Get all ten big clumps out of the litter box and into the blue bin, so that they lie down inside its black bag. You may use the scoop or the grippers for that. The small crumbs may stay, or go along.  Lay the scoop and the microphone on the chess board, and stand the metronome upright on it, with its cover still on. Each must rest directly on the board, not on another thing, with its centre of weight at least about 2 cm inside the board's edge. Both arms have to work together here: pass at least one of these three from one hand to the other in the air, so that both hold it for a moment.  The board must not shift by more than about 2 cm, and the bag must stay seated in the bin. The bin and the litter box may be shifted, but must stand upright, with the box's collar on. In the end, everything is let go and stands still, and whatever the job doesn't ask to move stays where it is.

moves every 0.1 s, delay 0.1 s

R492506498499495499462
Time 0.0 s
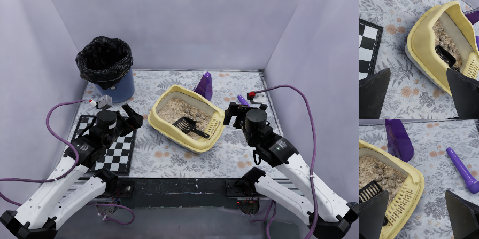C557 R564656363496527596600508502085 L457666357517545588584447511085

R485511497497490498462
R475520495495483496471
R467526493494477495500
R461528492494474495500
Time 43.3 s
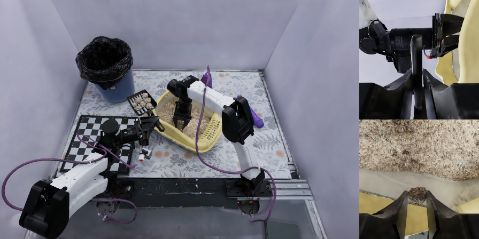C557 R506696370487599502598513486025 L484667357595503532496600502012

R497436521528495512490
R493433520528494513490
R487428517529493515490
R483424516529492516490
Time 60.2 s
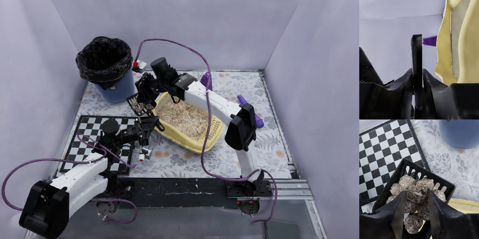C557 R460660382416548524535517592032 L484667357594503533496600501012

R485488492501497507490
R486488492501497506490
R487489492501497505490
R487490492501498505490
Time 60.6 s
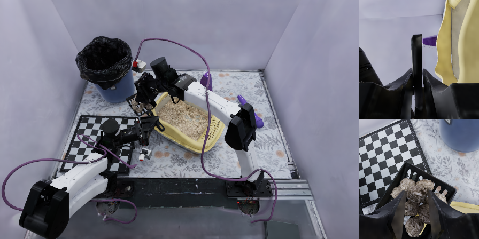C557 R459660382415547524535517592032 L484667357594503533496600501012

R489490493501498504490
R492491495501499504490
R496493499
R499495501
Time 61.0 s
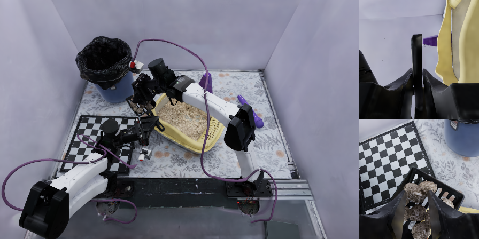C557 R456658380413544522533518593032 L484667357595503533496600502012

R501497501
R501498500
R502499500
R502499500
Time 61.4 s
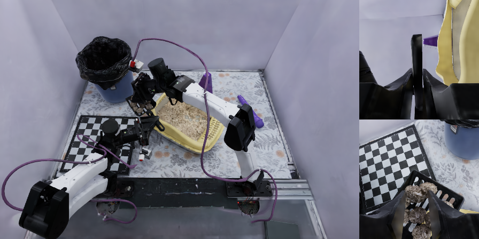C557 R456658380412543522532518593032 L484667357595503533496600502012

R502499500
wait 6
R502499500500500499516
R502499500500500499516
R501499500500500499515
hold
R501498500
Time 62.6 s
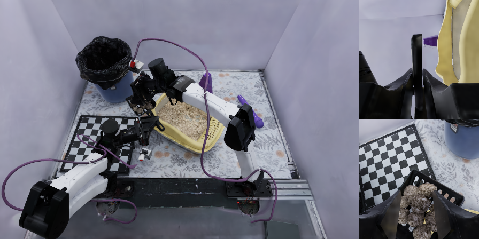C557 R456658380413543522533518593047 L484667357595503533496600502012

R501497501
R500496501
R511485506504505498500
R521474510508511495500
